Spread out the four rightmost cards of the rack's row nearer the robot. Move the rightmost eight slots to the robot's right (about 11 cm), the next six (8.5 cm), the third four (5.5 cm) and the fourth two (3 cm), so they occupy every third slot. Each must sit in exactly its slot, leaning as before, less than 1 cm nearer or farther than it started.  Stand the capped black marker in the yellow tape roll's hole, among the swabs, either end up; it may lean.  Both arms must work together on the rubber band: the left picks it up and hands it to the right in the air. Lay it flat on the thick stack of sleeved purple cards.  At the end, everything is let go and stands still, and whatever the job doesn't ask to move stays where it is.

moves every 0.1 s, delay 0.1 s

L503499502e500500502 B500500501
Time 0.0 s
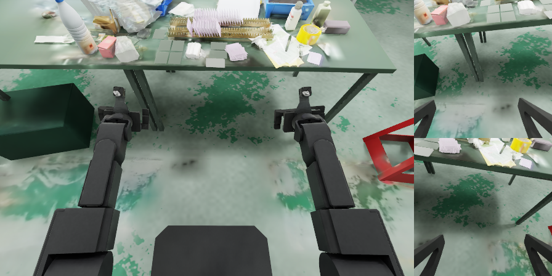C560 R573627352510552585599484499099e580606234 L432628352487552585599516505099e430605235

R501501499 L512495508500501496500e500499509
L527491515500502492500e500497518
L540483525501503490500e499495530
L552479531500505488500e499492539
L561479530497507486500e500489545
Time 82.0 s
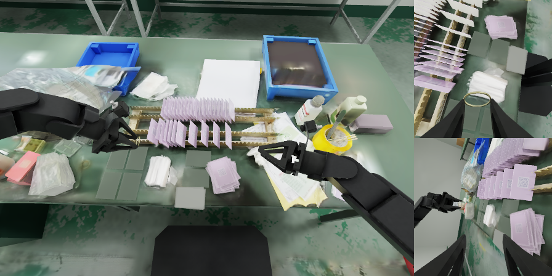C561 R533615303412527539535592516045e622588224 L454621311564577505520490403030e378540266

R464490499494493512500 L538490495504505485500
R467492502495495511500 L534491495503505487500
R468497505495496510505e474521513 L533491494503505488500
R466502507493495510505 L534490496504504487500
R464501509493495511500 L534491495504504487500
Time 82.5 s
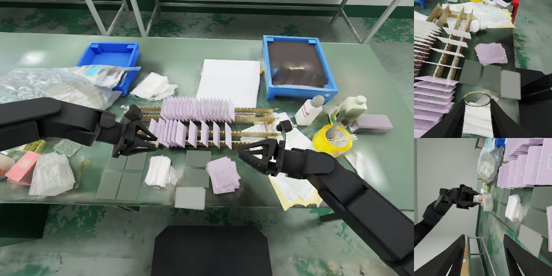C561 R517611300404513526516598510049e613596228 L469619310580560506512493401030e382546269

R465502511494495510500 L535491493503504487500
R467505512493495509500 L531490495503504488500
R467505512494496508500 L529490496503504489500
R474504511496497506500 L523492498503503491500
R487503508497498503500 L519494498503502492500
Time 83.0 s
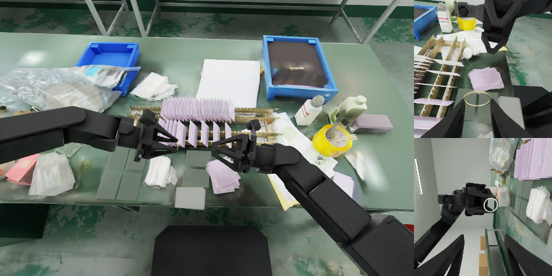C561 R502611302401501517501600502050e601603235 L483616307590544502504496400030e386553272

R496503508 L517494499502501493500
R498501506 L515494500502501494500
R498501506 L512494502502501495500
R498501506 L509496502501500496500
R498501506 L508497502502500497500
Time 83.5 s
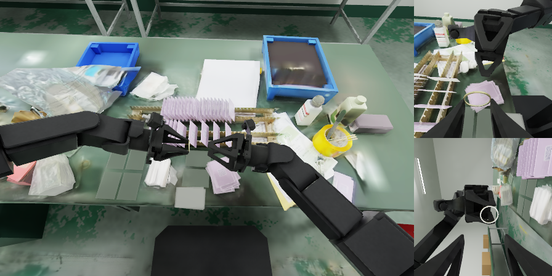C561 R502612303401501516501600501050e599604236 L490615306594535501502498400030e389557274

R498500504 L508497501502501497500
R498500502 L508495502501501496500
R498500501 L508495503501500496500
L504497503
L502498502
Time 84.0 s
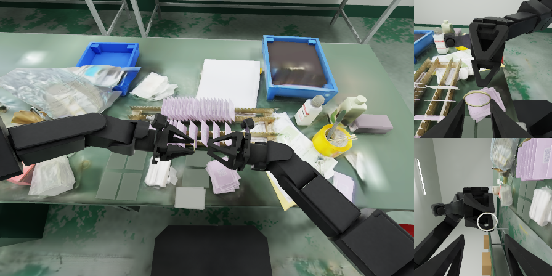C561 R501612304401500516500600501050e599604237 L493615305595531500500499400030e390558275

L500497503
L500497503
L500497503
L501497503
L500498502
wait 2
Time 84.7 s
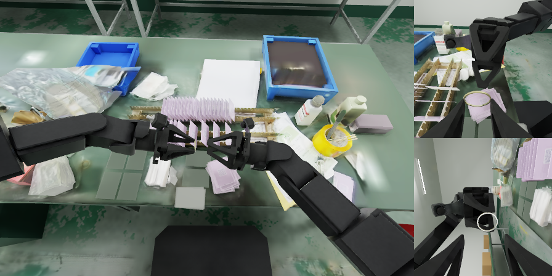C561 R501612304401500516500600501050e598604238 L493614306595530501501500400030e391559275

hold
R492502501
R486503502
R486502502
R490503502
R492504502500501499500
R492504502
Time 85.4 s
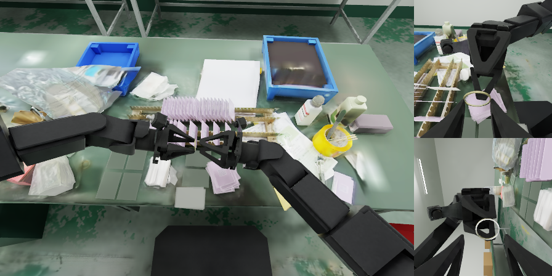C561 R496612305401499517499600500050e594606239 L493614306595530501501500400030e391559275

R492502501
R494502502
R494502502
R493502501
R495502501
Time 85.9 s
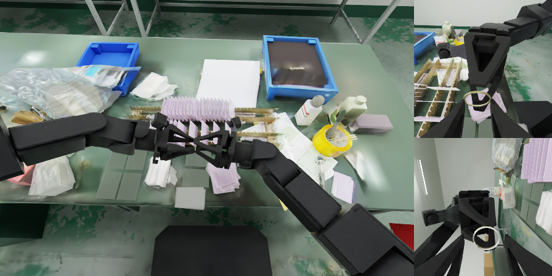C561 R492612306401499516499600500050e592606240 L493614306595530501501500400030e391559275

R498501500
R500502500
R501502500501501499475
R501502500501501499475
R501502499500500499488
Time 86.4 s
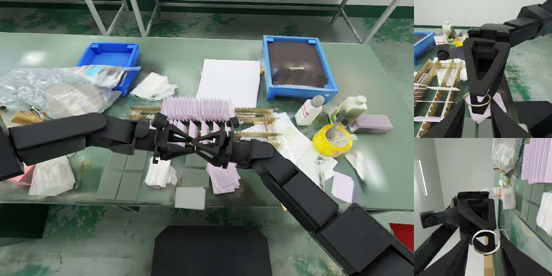C561 R491613306401499517499600500034e591607241 L493614306595530501501500400030e391559275

R501501499500500500495
R501501499500500500495
R501501499500500500495
R501501500500500500505
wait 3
L500500500500500500517
L500500500500500500517
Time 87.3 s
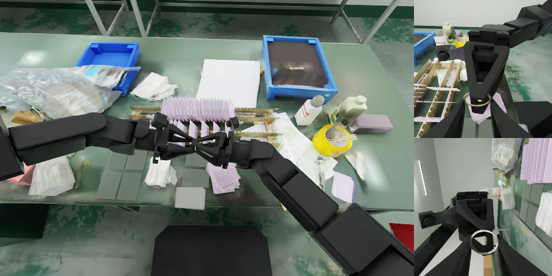C561 R491613306401499517499600500031e591607241 L493614306595530501501500400032e390559275

L500500500500500500511
hold
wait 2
L487497500
L473494500
R510502499500500496500 L461493502
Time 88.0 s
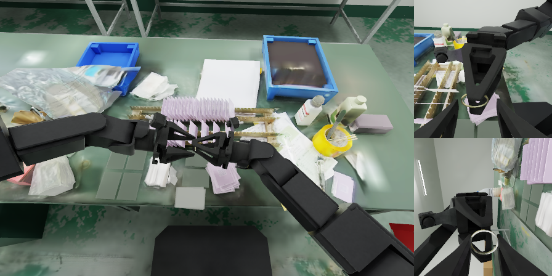C561 R491613306401499517499600500031e592606241 L491613305596528499499499400045e389557273

R520504498500500493500 L455492505501498502500
R522500498501500494500 L466492505
R515496498502500492500 L467491508503498502500
R507497496502499490500 L463489507503499501500
R506494495503499490500 L457488508502498501500
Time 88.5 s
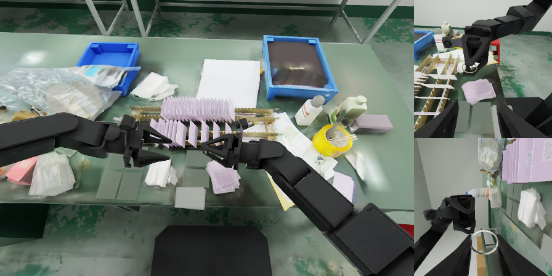C561 R499618306402513517513599497031e597604240 L476611302596528498498497400045e382551267

R505496495503499489500 L456490509502497502500
R503494496503498489500 L458490508503498502500
R502492498503498490500 L458489507503498502500
R504493497503498487500 L472492509502497502500
R505497496503498484500 L486494510502497502500
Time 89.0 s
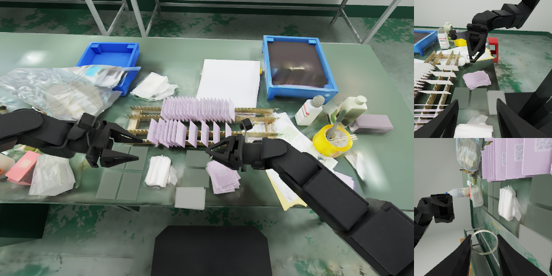C561 R503623304410539517539592496031e602600244 L457608301596529499500498400045e376543260

R504494495504497484500 L496494508
R503494496503498484500 L497494508
R503495495503498484500e499495517 L497494508
R503496495504497484500e497495519 L497494508
R500496494502497485500 L497496506
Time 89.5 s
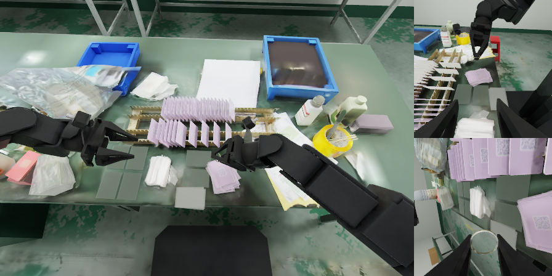C561 R508628303429568517568573496031e604597252 L457607302596530500500499400045e376542259

R500495495502497485500 L498498503
R499495496503497485500 L498499502
R498496494502496485500 L498499501
R496498493501496485500
R497499495502496484500
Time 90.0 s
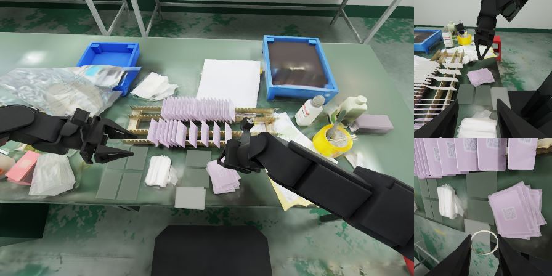C561 R513632301455588517589546496031e600592265 L456607303595530500500500400045e376542260

R497502495502496484500
R497504495502496484500
R498510496501497484500
R499514498500497484500
R500510500500498489500
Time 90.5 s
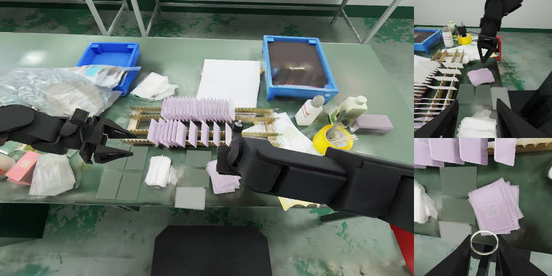C561 R515637298483597516599517499031e591588280 L456607303595530500500500400045e376542259

R499508503501499493500e486500508
R500509502501500494500e488503503
R498513497499500494500
R497511496499499495500
R498508499500499496500
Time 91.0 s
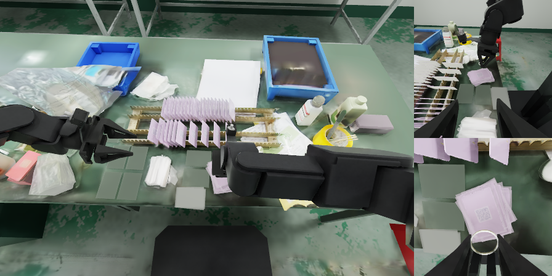C561 R515641298494598517600506500031e584587284 L456607303595530500500500400045e376542259

R499506501500499496500
R498505503501500495500
R497504503501500496500
R496502502
hold
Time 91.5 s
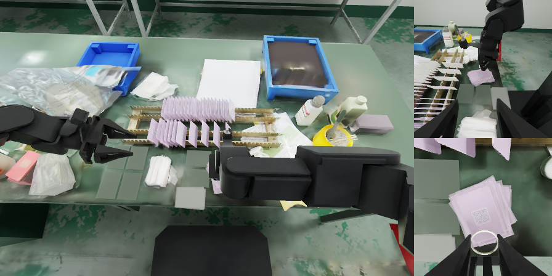C561 R515645298500599517600500500031e580587285 L456607303595530500500500400045e376542259

R499499502
R499498502
R499499501
hold
hold
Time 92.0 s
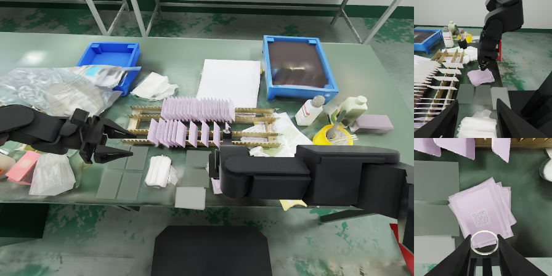C561 R515644299500598517600500500031e580587285 L456607303595530500500500400045e376542259

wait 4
R500506501
R500512502
R501517501
R502519498
R502520496
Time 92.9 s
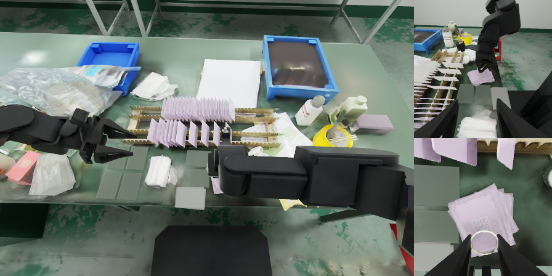C561 R515649301500598518600499501031e580588284 L456607303595530500500500400045e376542259

R502519498
R501513497
R501507496e500508490
R500504495499501500514e501507491
R500505494498501501514
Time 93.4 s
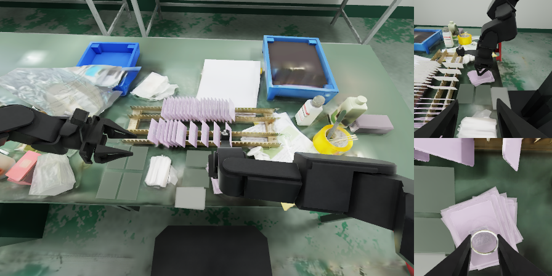C561 R515652303501598519600499501032e580591281 L456607303595530500500500400045e376542259

R501505493497500501510
R502504494
R503503496
R501502498
R501501499
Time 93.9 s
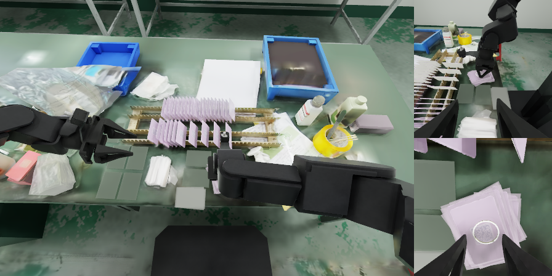C561 R514653301500599517600500501044e580591281 L456607303595530500500500400045e376542259

R501484500
R501468500
R497453505503498501500
R495447510505497502500
R495469504503496502500
